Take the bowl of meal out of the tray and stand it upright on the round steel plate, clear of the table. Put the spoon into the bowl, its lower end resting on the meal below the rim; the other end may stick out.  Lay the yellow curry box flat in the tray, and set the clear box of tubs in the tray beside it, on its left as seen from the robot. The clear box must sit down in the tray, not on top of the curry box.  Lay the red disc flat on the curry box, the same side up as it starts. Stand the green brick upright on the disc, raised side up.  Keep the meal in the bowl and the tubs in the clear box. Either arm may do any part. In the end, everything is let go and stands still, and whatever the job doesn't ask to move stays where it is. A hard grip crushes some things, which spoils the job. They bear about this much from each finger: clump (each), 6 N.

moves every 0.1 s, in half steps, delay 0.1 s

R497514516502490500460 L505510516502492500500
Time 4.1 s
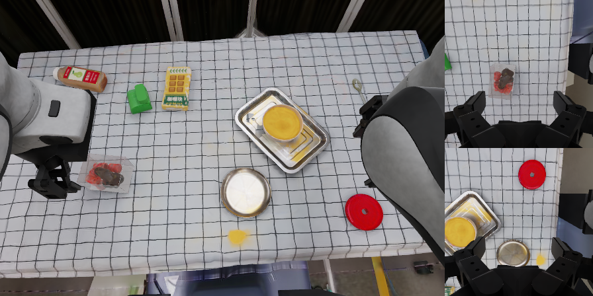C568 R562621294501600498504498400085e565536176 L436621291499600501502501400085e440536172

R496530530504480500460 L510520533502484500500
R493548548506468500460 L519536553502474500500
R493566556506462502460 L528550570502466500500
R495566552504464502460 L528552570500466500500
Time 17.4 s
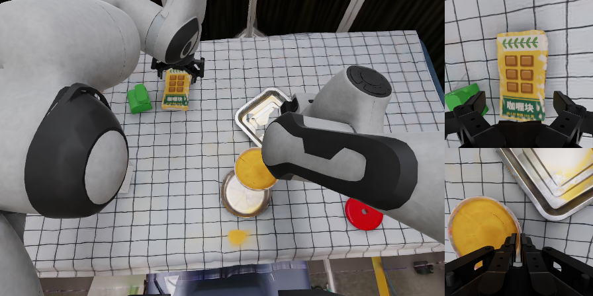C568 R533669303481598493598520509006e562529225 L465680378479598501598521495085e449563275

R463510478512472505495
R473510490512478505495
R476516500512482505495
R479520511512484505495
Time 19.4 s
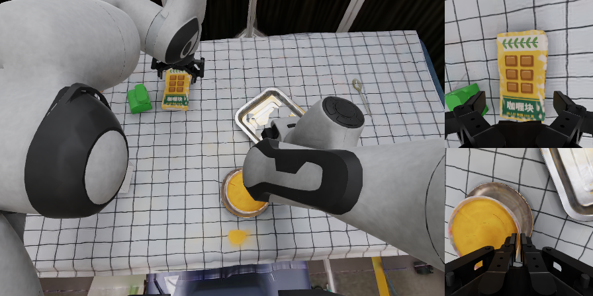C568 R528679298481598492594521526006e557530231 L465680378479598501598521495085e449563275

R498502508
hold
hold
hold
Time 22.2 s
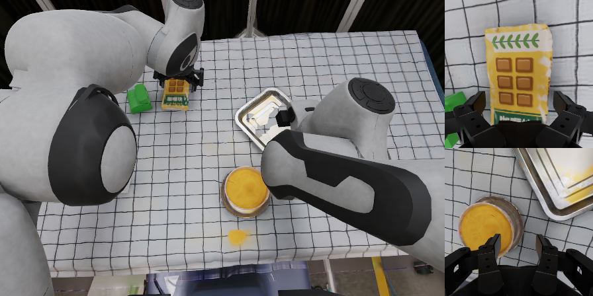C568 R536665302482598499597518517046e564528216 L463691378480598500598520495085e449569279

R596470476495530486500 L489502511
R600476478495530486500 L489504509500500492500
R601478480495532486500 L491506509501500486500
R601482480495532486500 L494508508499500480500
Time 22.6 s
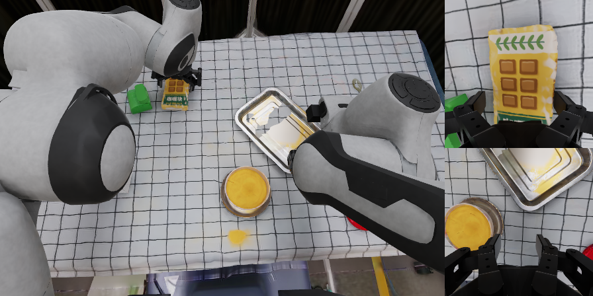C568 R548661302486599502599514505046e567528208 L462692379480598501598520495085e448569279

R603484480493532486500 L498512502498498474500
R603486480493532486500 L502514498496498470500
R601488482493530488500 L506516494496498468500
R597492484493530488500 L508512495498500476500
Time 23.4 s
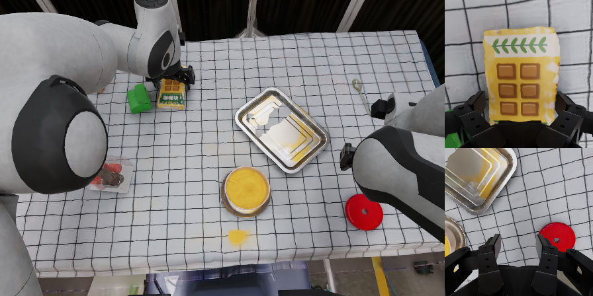C568 R575656300494600504597507479046e567529200 L459695380497600500600503494085e440571281

R545506493493516492500 L514498493498498494500
R537510492493514492500 L510498495
R533514492493512492500 L506498494
R532516494491510491500 L504498496
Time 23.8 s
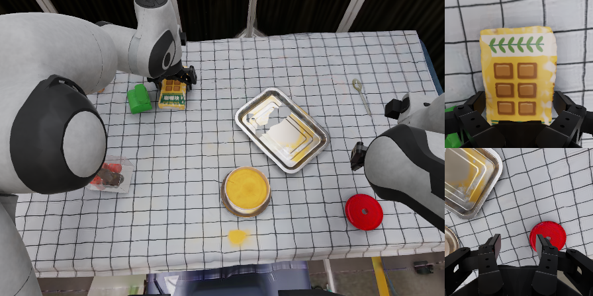C568 R580655300496600504596505473046e567529200 L461695380499600500600501495085e440570281

R530518496491510491500 L502498496
R530520496491510491500
R530522498493510492500
R526520500492508494500
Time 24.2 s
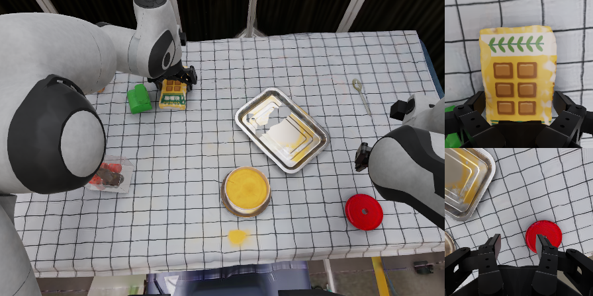C568 R583656299497600503595504470046e566529200 L461695379500600500600500495085e440570281

R522518501492508494500
R518516503494506494500
R516516503494506494500
R516516503494504494500
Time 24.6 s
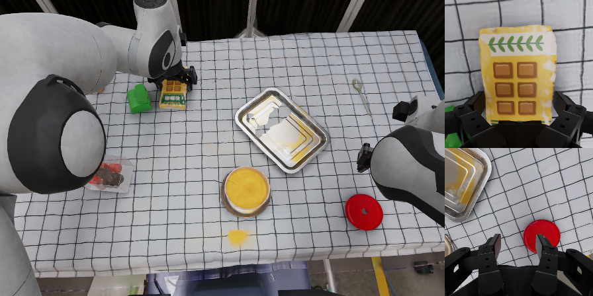C568 R584656299497600502595503468046e566529201 L461695379500600500600500495085e440570281

R516516503494504494500
R514514505494504494500
R510510505496502496500
R506506504
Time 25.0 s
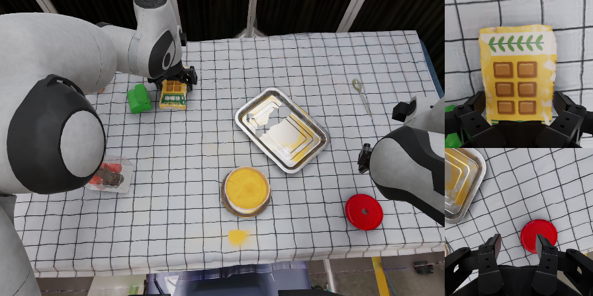C568 R586657299499600500594501467046e567528203 L462695379500600500600500495085e440570281

hold
hold
R498496500
R498496498
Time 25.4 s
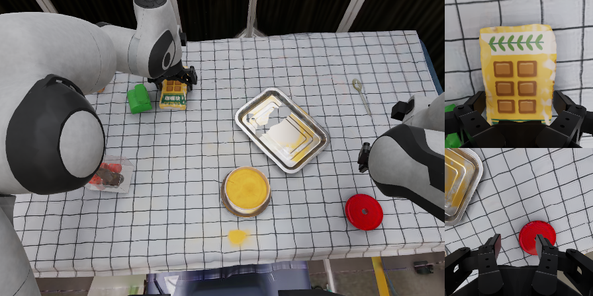C568 R586658299500600499594500467046e567528205 L461694379500600500600500495085e440570280

R498496498
R498496498
R498496498
R498496498
R498496498
R498498498
R496498496
R496500496
R496500496
R496502496
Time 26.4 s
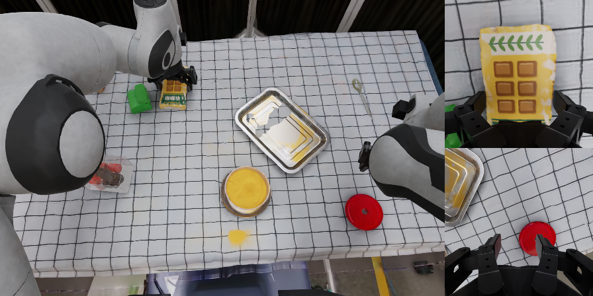C568 R586658300500600500594500467046e567528204 L461694379500600500600500495085e440570280

R498502496
R498502496
hold
hold
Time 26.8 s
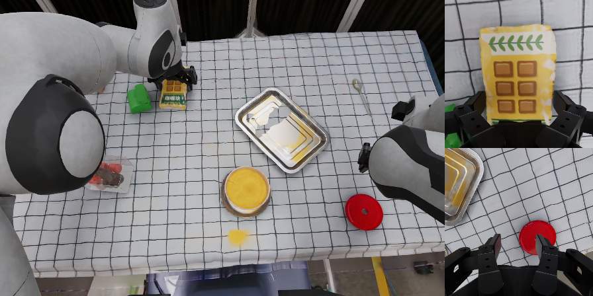C568 R586658299500600500594500467046e567528204 L461694379500600500600500495085e440570280

hold
hold
L498500500500500500460
L500500500500500500460
L500500500500500500460
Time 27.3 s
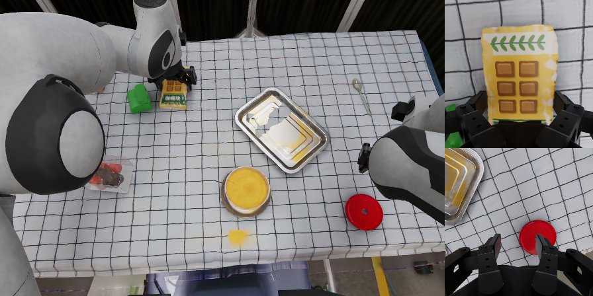C568 R586658299500600500594500467046e567528204 L461694379500600500600500495073e440570280

L500506498500500500460
L500506500500500500460
L500506500500500500460
L500506500
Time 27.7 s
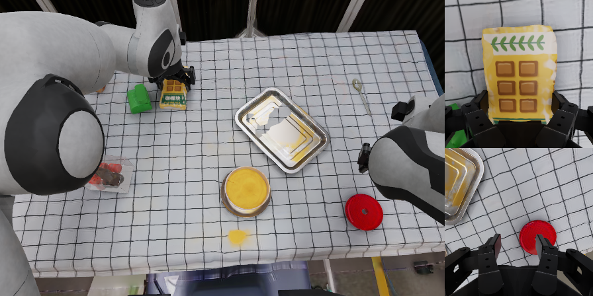C568 R586658299500600500594500467046e567528204 L461694379500600500600500495074e440569280

L500506500
L500506500
L500506500
L500492500
L500478500
L504458498500504500490
L508438497500506500490
L535420482500514500490
L560408466498522500490
L581416449496526500490
L590430441496526502490
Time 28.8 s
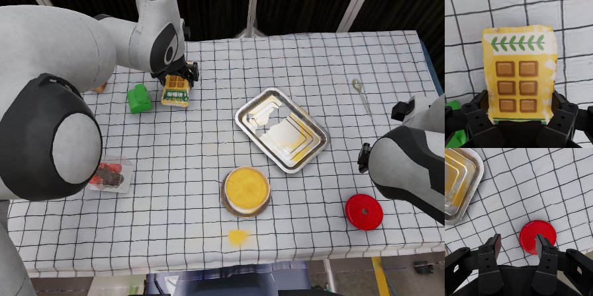C568 R586658299500600500594500467046e567528204 L466687379500600501599500490074e441566278

L588446437496526502490
L584460439498526502490
L580466441498526502490
L578470445500524502490
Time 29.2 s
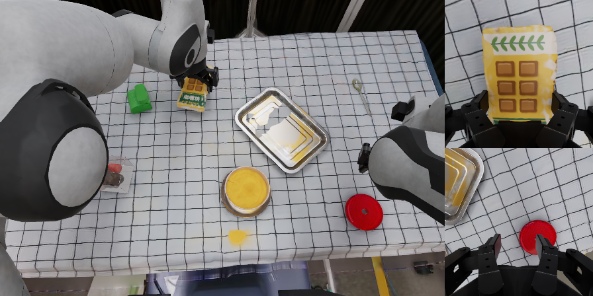C568 R586658299500600500594500467046e567528204 L481682371501600500598499478074e446561274

L577470449500526502490
L577470453502526502490
L579470455502526502490
L579472455504526502490
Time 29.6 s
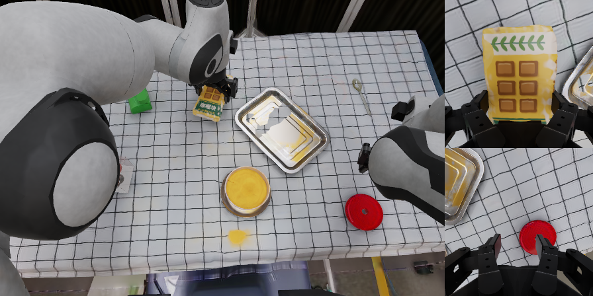C568 R586658299500600500594500467046e567528204 L494682363501600498595498468074e450559272

L579472457504526502490
L579472457506528502490
L552474473506520502490
L552472473506520502490
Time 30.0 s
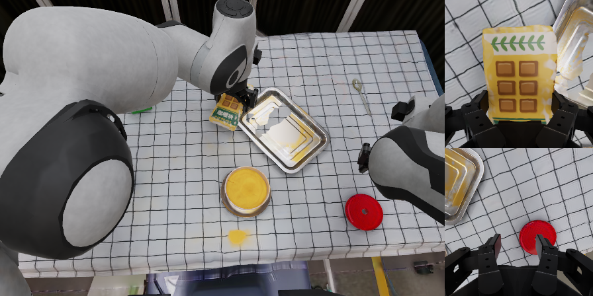C568 R586658299500600500594500467046e567528204 L507681356501600498591498458074e454558270

L556472471504522502490
L568472466504524502490
L579472461504526502490
L583474459504526502490
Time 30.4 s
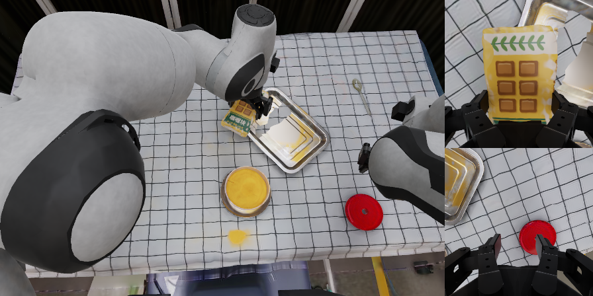C568 R586658299500600500594500467046e567528204 L518681350501600498586498449074e458557269

L583474459504528502490
L554476475504520502490
L554480477504520504490
L558482478504522504490
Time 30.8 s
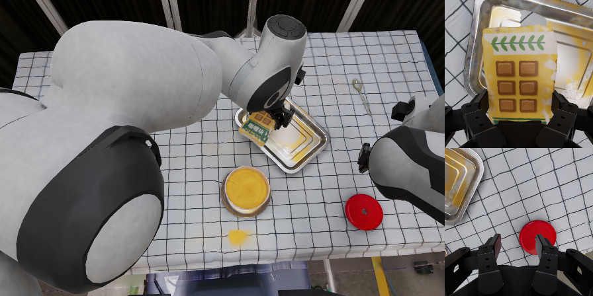C568 R586658299500600500594500467046e567528204 L529680344501600498581498442074e462557267

L570484472504524502490
L580494469504526502490
L580502473502524502490
L571508482502522502490
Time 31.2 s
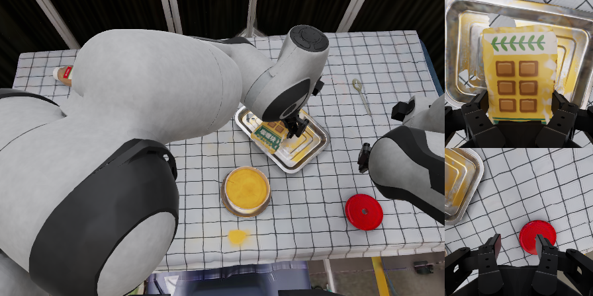C568 R586658299500600500594500467046e567528204 L538680337501600499575499434074e466557266

L552506497502516502490
L540510506502514502490
L529510514502512502490
L525512516502512500490
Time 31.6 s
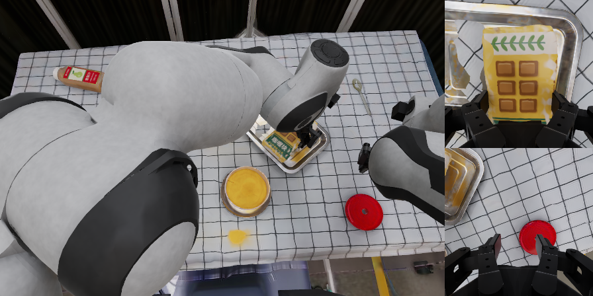C568 R586658299500600500594500467046e567528204 L546683333500600499570499429073e469560266

L525510516502512500490
L523506515504510500490
L521504517504508500490
L521504519504508500490
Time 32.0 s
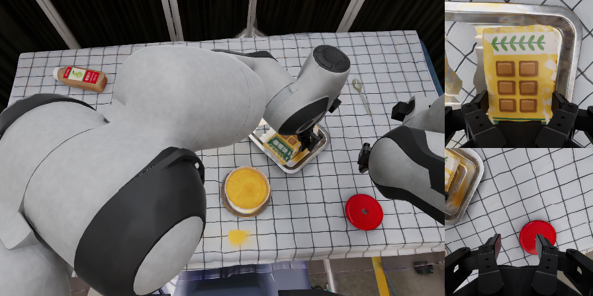C568 R586658299500600500594500467046e567528204 L547686332500600498568499427073e471562267

L519506519504508498490
L517506521504508498490
L515502521504506498490
L513496523506506500490
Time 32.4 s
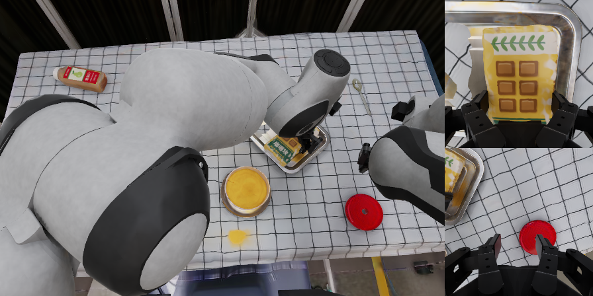C568 R586658299500600500594500467046e567528204 L548689331500600497567498426073e471563268

L512492525506504500490
L512488525506504500490
L513488523506504500490
L513488523506504500490
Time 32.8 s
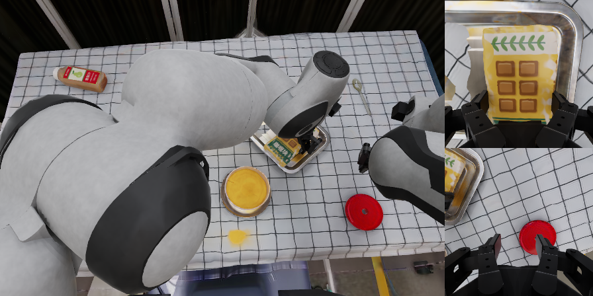C568 R586658299500600500594500467046e567528204 L548689332500600498566499425073e472564268

L511490519
L509494511
L504500504
hold
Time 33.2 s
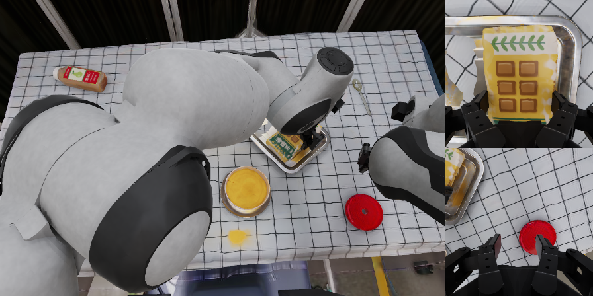C568 R586658299500600500594500467046e567528204 L550688335500600501565500424073e472564268

L498502496
L498500496
L498498496
L498496498
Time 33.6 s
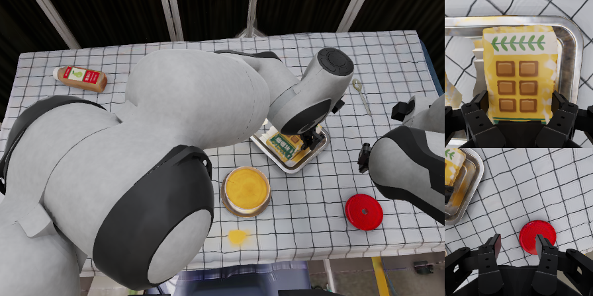C568 R586658299500600500594500467046e567528204 L550689335500600500565500424073e472565269

L498496498
L500496498
hold
hold
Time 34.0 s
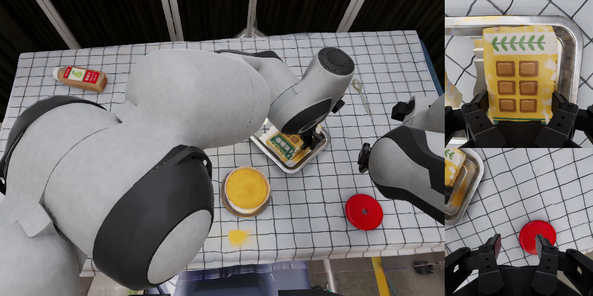C568 R586658299500600500594500467046e567528204 L550688334499600500565500424073e472565269

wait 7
L500502502
L504506506500496500490
L504506506
L504512506
L504520504
L504522504
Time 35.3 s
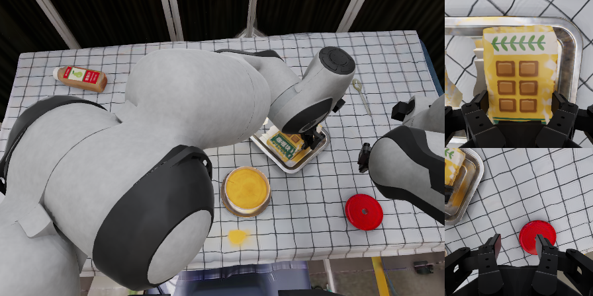C568 R586658299500600500594500467046e567528204 L550688335499600500566501425073e472565269

L502526504
L502528504
L502524504
L504520506
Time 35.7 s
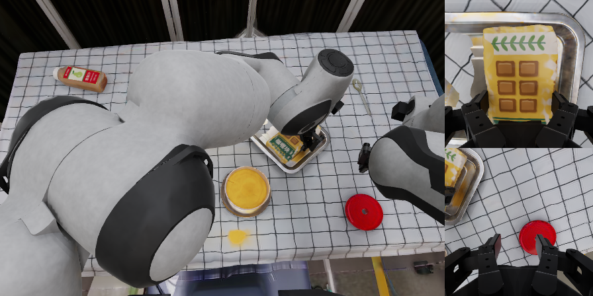C568 R586658299500600500594500467046e567528204 L549690334499600499566500425073e472566269

L503516508
L505512510
L505512510
L505512510
L505512510
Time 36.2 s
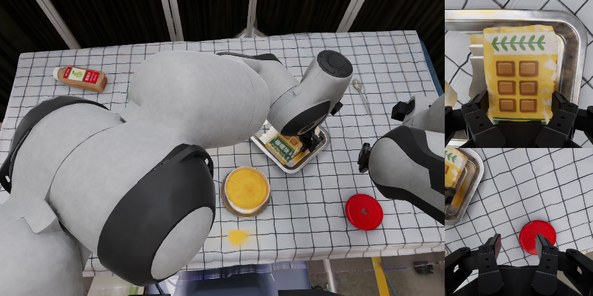C568 R586658299500600500594500467046e567528204 L549691334499600499566500425073e473566269

L506510506
L506506504
L506502500
hold
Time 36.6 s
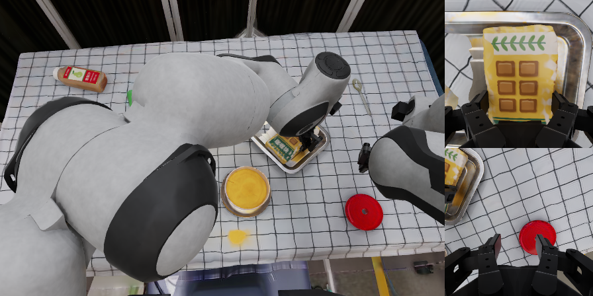C568 R586658299500600500594500467046e567528204 L550692335499600500566500425073e473567270

hold
hold
hold
hold
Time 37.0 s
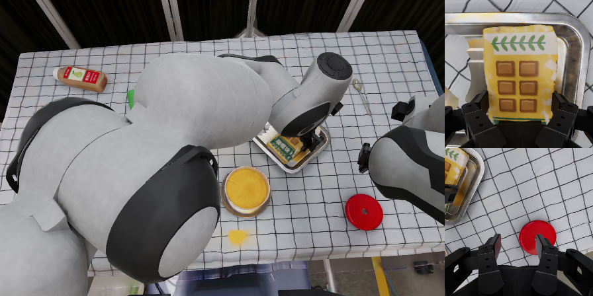C568 R586658299500600500594500467046e567528204 L550692335499600500566501425073e473567270

hold
R513510487501500508500 L498500500498500500514
R524520473505500514500 L498500500498500500512
R539536456509502523500 L498492500498500500512
R548546443512504531500 L498482500498500500506
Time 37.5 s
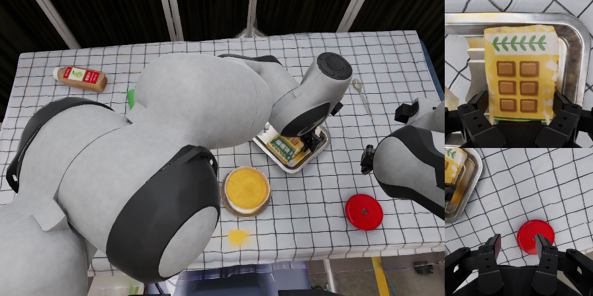C568 R588659297497600500595502468046e568528204 L550692335499600500566501425082e473567270

R550552437514504533500 L496476500
R533540454512504525500 L496478496
R531540458515502523500 L495470492
R529544460514502525500 L495462488494498500500
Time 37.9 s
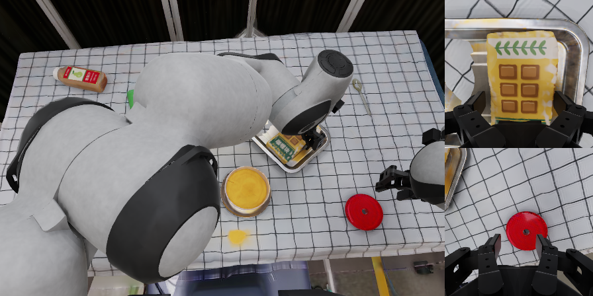C568 R597665288483599503593517467046e572529203 L551691336500600501567501425085e473567269

R535552452516502529500 L493452486494496498500
R528546462513502523500 L493454484492496498500
R526558466513502523500 L502444460488490495500
R522566473512502525500 L514438437483484491500
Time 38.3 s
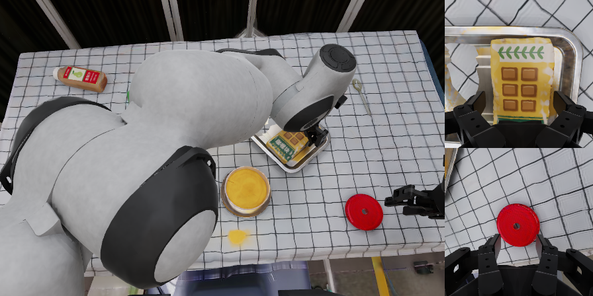C568 R602671281470595509589532468046e576529206 L552687337502600502568500426085e473565269

R521562481509502521500 L512442431483484491500
R521546487503500510500 L517450415481482491500
R514528495 L518458405481480491500
R502512504 L523464395481478489500
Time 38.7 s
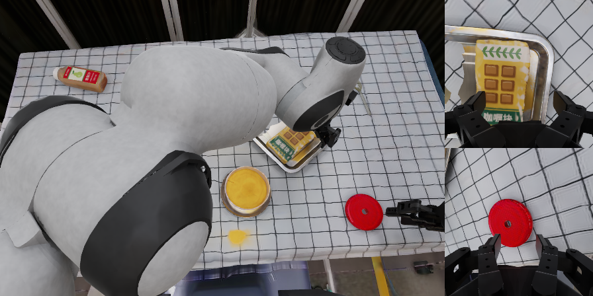C568 R605678277461591515586542469046e579529215 L558680331508600497573492432085e472562266

R494504508 L511472415485484491500
R492500507 L515476415485482489500
R492500505 L519480413485480487500
R494500504 L522482411487478485500
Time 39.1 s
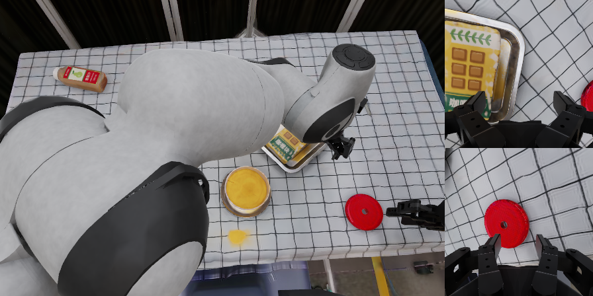C568 R606679277461591514586541470046e579529219 L564678320513599491578484440085e472559264

R496502502 L524484405487478485500
L526484401487476483500
L526484399487476483500
L526486399487476483500
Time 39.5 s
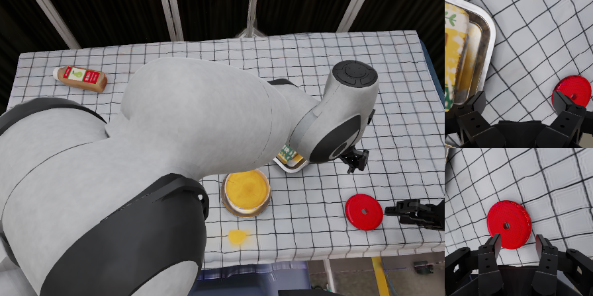C568 R605679278460590515585543470046e579529219 L571677309523596487583474450085e472557262

L522490407489478485500
L515492419491480487500
L508492430493484490500
L501492444494486494500
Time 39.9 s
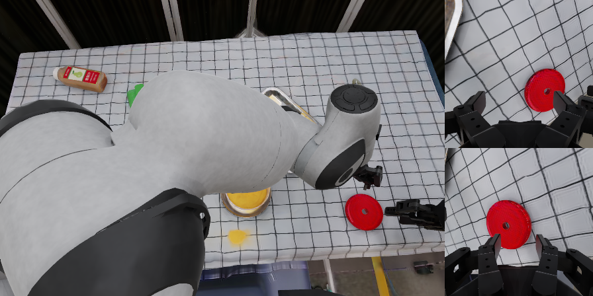C568 R605680278460591514585542469046e579529219 L578677298532593485585464460085e472555260

L497496454496488494500
L494498462496490496500
L492500463496492496500
L492500465496492496500
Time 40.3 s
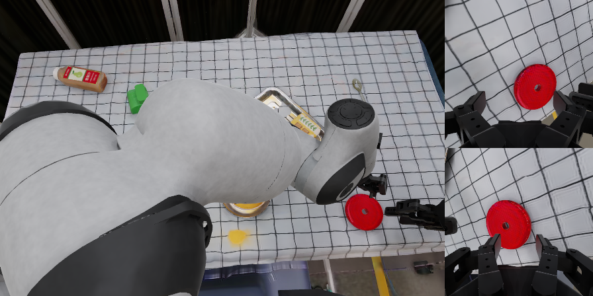C568 R605680278460591514585542469046e579529220 L581678293536592485585461465085e473555260

L494502468496492496500
L496502468496494496500
L496504470496494496500
L496502474498494498500
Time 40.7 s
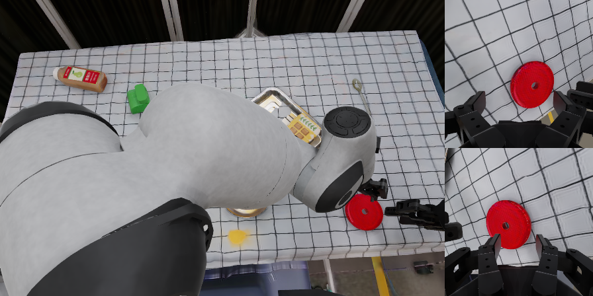C568 R605680278460591514585542469046e579529220 L581679290539591486585459468085e473555259

L493502478
L493500480
L491500483
L491500485
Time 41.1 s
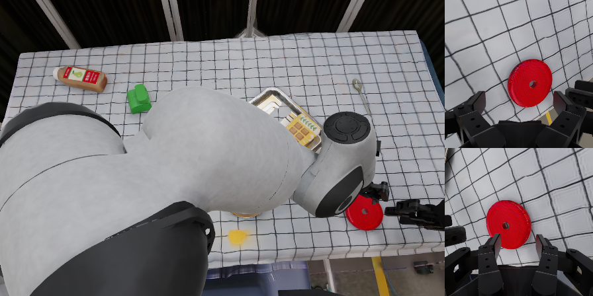C568 R605680278460591514585542469046e579529220 L582679289540591486585458469085e473555259

L489500487
L489498487
L491496489
L494492494
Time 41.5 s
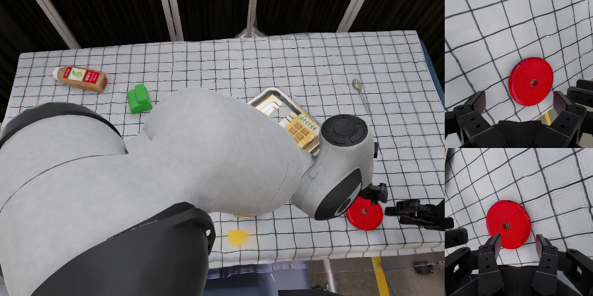C568 R605680278460591514585542469046e579529220 L581680288540591486586458471085e473555259

L496492498
L498492500
L498496500
hold
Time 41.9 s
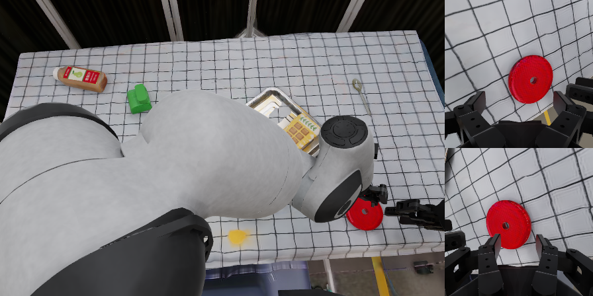C568 R605680278460591514585542469046e579529220 L581679287540591486586458471085e473554258

hold
hold
hold
hold
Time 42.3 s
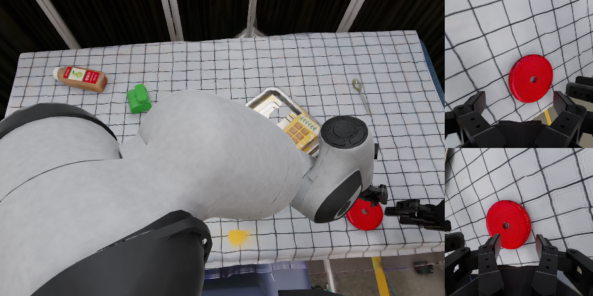C568 R605680278460591514585542469046e579529220 L581679287540591486586458471085e473554258

hold
hold
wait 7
R496508502 L506512500498500500461
R494518504 L510522499498502500461
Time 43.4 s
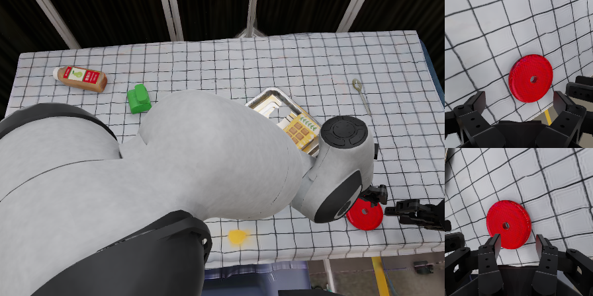C568 R605680278460590515585543469046e579530221 L581679287540591486586458470082e473554258

R490528503 L514530499498502500464
R490536501 L520536499498500500474
R494540500494498498500 L526538502500500498484
R498540500492498496500 L528536504502500498494
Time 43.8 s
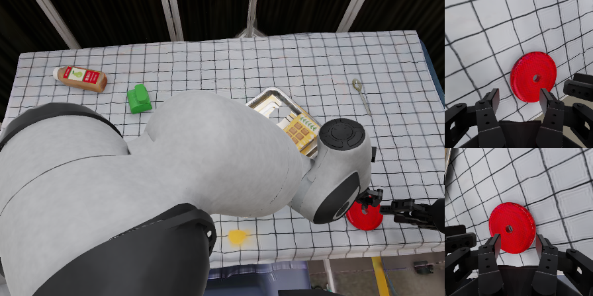C568 R603682279459589517584545469046e578530225 L581682286539591484586458471049e474556259

R502532500494496496500 L526528506
R502528500494496496500 L524526507
R502524500 L521522509
R502522498 L521520511
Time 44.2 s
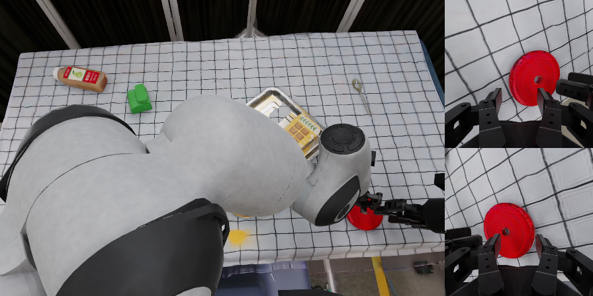C568 R602686279460590515585543469046e576531233 L582686285539591483586458471046e476558261

R502520498 L519522511
R502522498 L519524511
R502518498 L517520511
R504516496 L515518511
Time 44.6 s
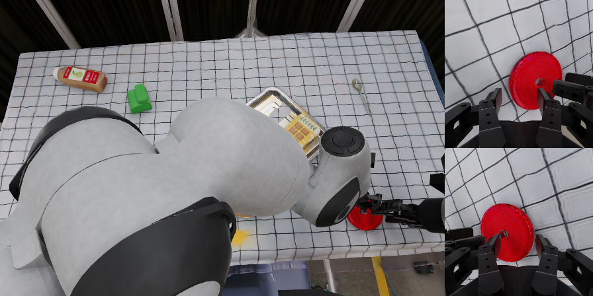C568 R601689280460590515585543470046e575533238 L583689284539591483586458471046e478560261

R506514496 L513516511
R506510496 L513512513
R506508496 L513508513
R506506496 L513506513
